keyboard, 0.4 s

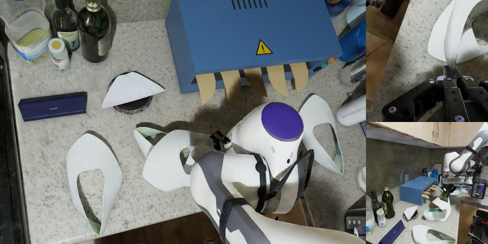R 282 798 144, 5 100 -2, -62 5 78, 5. Camera 953, 21 94 28, 98 -22 0

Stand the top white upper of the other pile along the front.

> d28 f36 s31 k1 e13 l1 x5
